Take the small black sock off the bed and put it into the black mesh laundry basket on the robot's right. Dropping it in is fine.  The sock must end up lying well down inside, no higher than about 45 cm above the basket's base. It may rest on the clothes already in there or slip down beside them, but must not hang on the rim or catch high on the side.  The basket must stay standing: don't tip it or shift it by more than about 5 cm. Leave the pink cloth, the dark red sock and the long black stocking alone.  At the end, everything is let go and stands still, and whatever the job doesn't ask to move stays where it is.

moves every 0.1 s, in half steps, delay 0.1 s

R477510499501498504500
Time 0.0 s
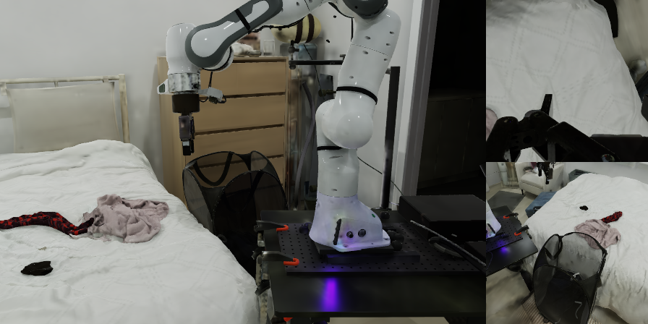C516 R462576527505598482503482402088e570469529

R454522499500496507500
R412542495499490516500
R378558493499486518500
R354568491498484521500
R342576495498482521500
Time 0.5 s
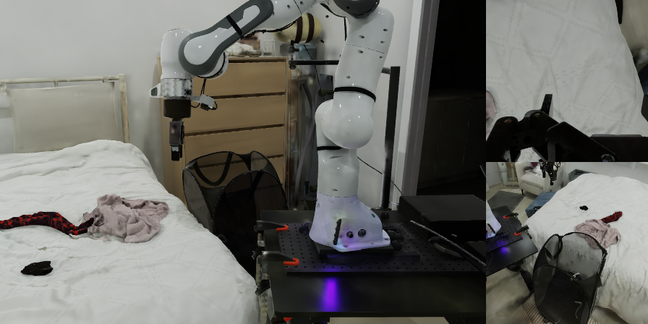C516 R451580526497598482508482402088e563469528

R338578496498482521500
R334578498499482523500
R334576498499482523500
R334574498501482524500
R333572497501480524500
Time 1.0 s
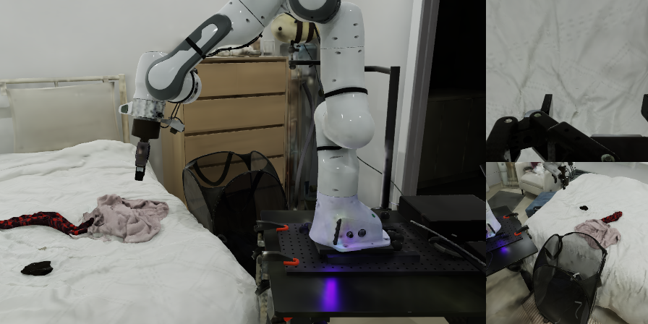C516 R424594525484597480519484403088e537474526

R332572495501480524500
R331574493499480526500
R330574496499482526500
R330576499497482527500
R328576500497482527500
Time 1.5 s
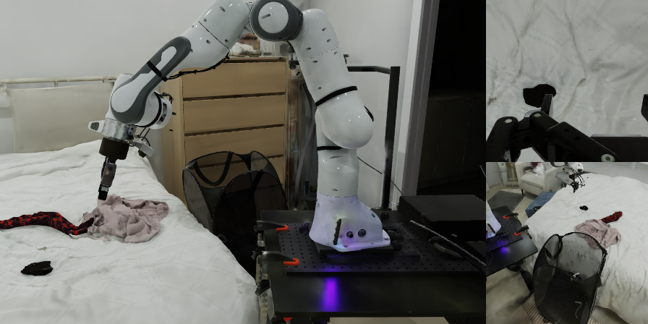C516 R396606523472594478532488406088e515486524

R327576498497482527500
R327576498499482528500
R329580497497482530500
R330586496497482530500
R344604498497484530500
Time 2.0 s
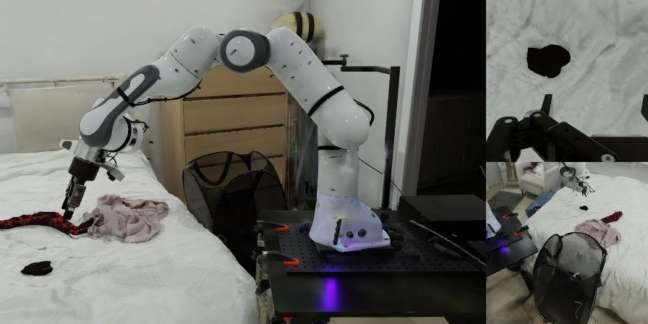C516 R370619522461588475544494410088e496507527

R356618500497484530500
R386626500496488525500
R410626502497492520500
R435604506498496514500
R452580506498498511500
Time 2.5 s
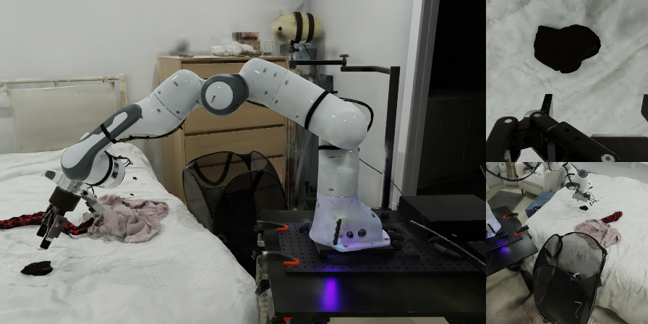C516 R352641522453583470551498414088e485534531

R464544505500498510500
R472516503499498508500
R477500502500498507500
R484494502
R488494501
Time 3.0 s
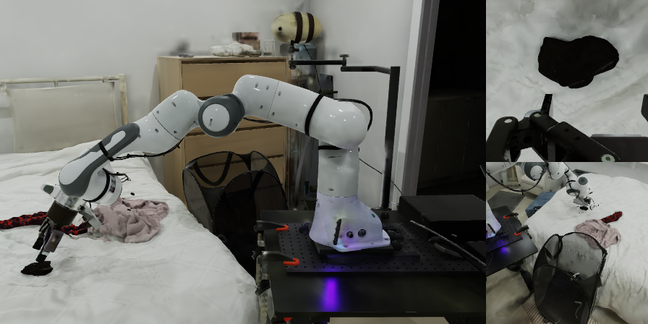C516 R348649522451582470551499414088e483547531

R494498502
R497502502
R500504503
R500504503
hold
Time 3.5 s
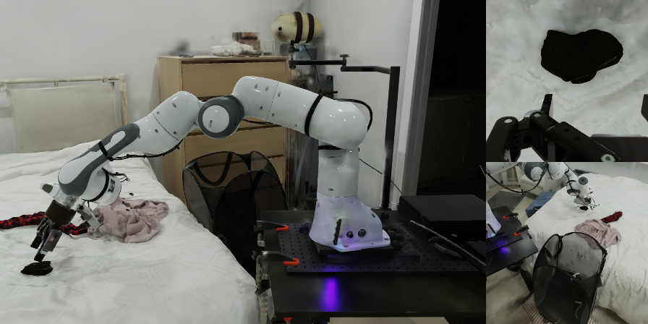C516 R347649522450581470552500414088e483548531

hold
hold
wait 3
R507512512499496498500
R513524525499490498500
R518536531499488498500
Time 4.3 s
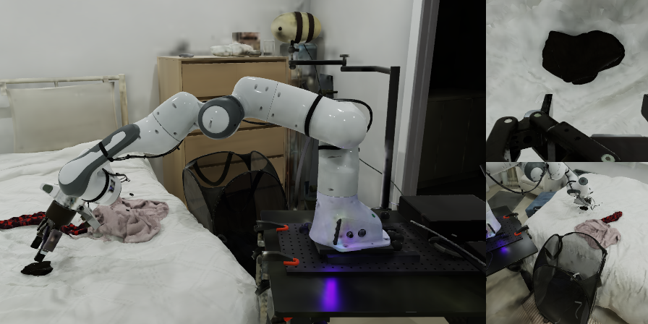C516 R347649523450581470552501415088e483549531

R517542530499488498500
R513538520498490497500
R508532507498492497500
R502526496496494498500
R500522490
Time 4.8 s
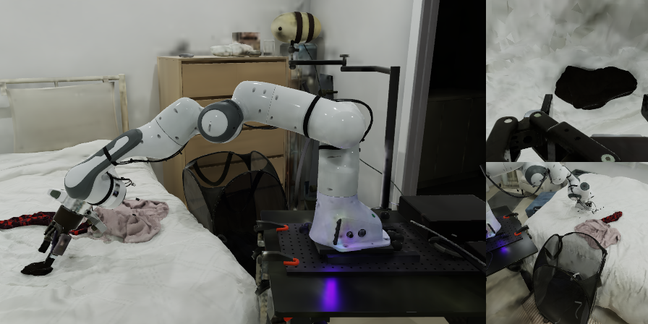C516 R349656529451581468556501417088e484553535

R500518490
R502518493
R501518494
R501514494
R501512494
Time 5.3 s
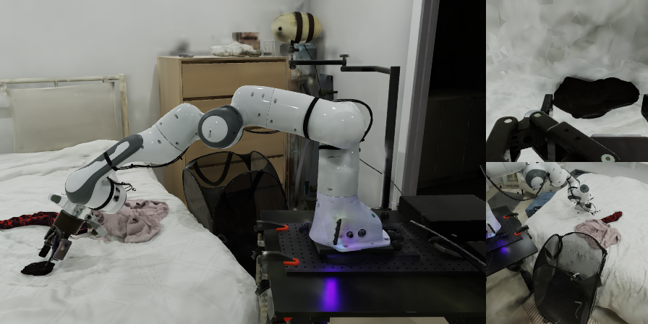C516 R349659528451581467557501418088e484557535

R502510493
R502508493
R502504493
R502502493
R504502492
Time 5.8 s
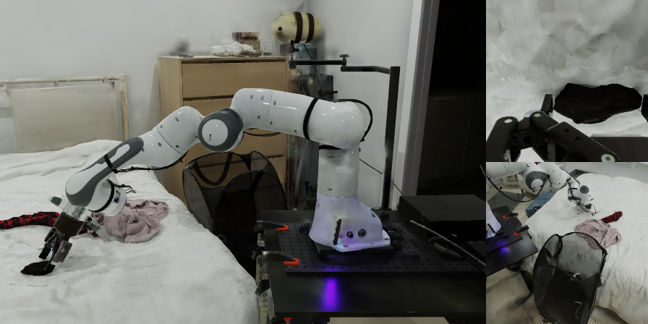C516 R349661528451581467556501417088e484559535

R504502492
R502502493
R502502496
hold
hold
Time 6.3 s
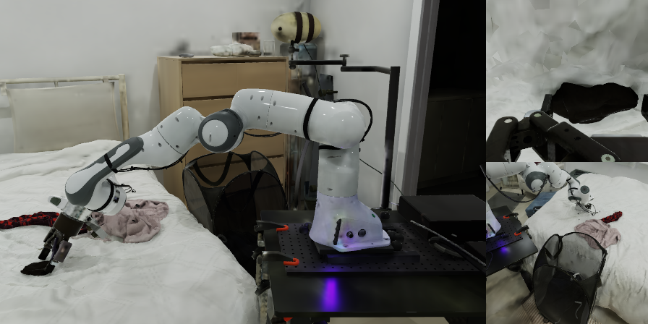C516 R349661527452581465558499418088e484559535

hold
hold
hold
hold
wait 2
R501498502502500499460
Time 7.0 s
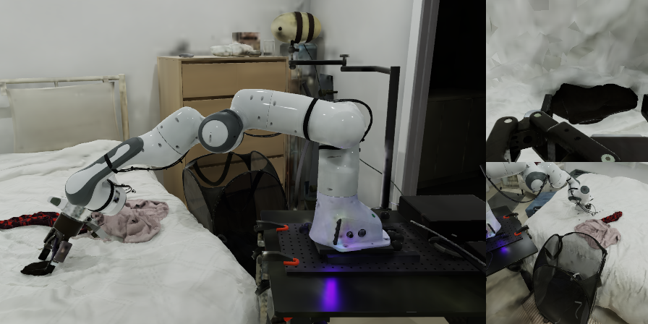C516 R349661527452581465558499418088e484559535

R502494503502500499460
R505492504502500499460
R508494501502500499460
R517504500500500497460
R524516499501500494460
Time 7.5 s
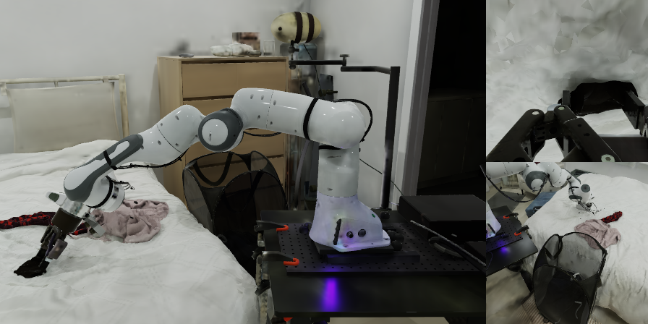C516 R347657528451580466558501418052e484558535

R527522500501500494460
R536540501501500492463
R536542501500500493476
R531534502501500494486
R528530504
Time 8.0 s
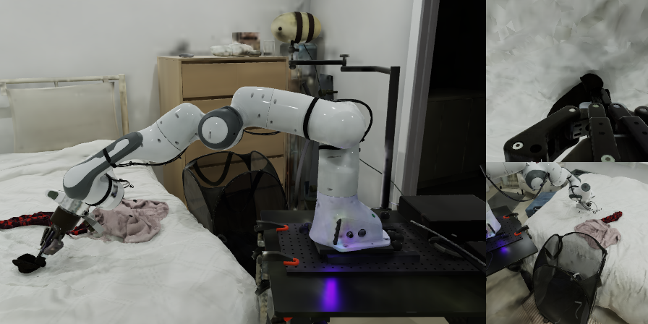C516 R347657527451580465558500419002e484557535

R516512505
R508502504
R510502503
R508502501
R508502501
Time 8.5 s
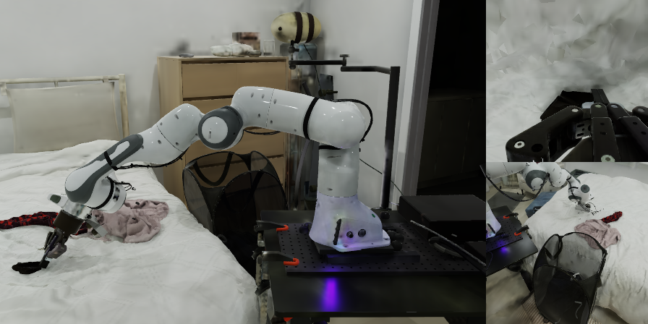C516 R349659528452581466558500419000e484557535

R508502501
R508502501
R508502501
R508502501
R508502501
R508478501499502498540
R508452501499502498540
R508436501499502498540
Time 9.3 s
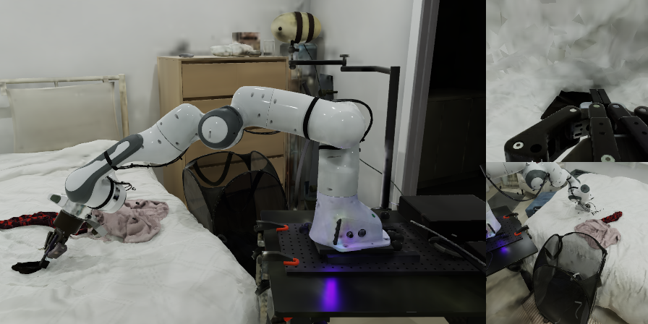C516 R349659528452581466558500419008e484556535

R504420499500500500540
R502422496500500500540
R504432495499502498540
R506454495499502498540
R508470494499502498537
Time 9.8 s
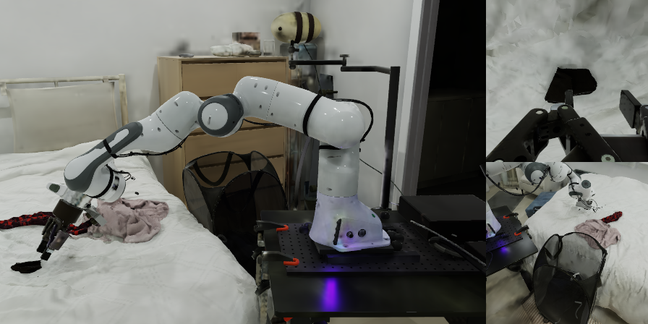C516 R349650529452581466559501419056e484548536

R506478495497502500528
R504480495497504500518
R499478496497504500509
R496474495
R496476495
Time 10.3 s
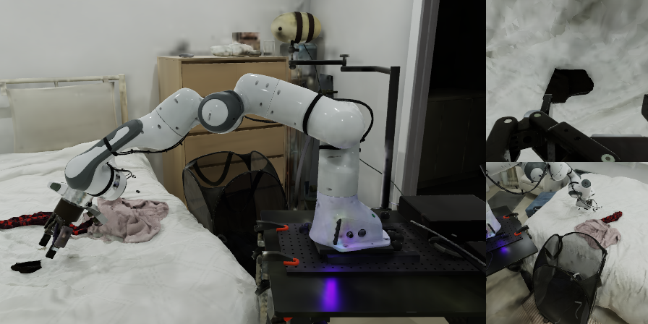C516 R351650529453582466559500419088e484546537

R498482494
R499492496
hold
R500504497
R499506498
